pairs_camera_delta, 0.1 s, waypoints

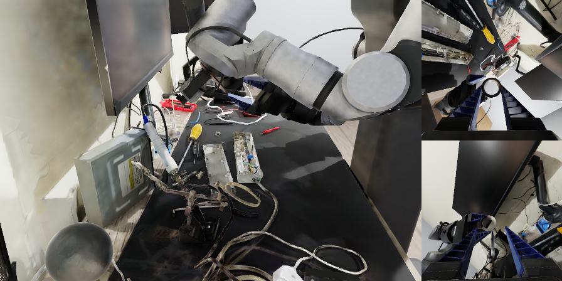R 66 -141 843, -92 -29 -26, -38 52 76, 65. L 30 -148 815, 2 19 98, -64 -75 15, 43. Camera 406, -1 -91 -41

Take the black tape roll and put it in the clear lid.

R: position x=-8 y=+1 z=-13 rotation rx=-1.5 ry=-1.5 rz=+2.1 grip=+1 | L: position x=+0 y=+0 z=+0 rotation rx=-0.1 ry=+0.0 rz=+0.1 grip=-43
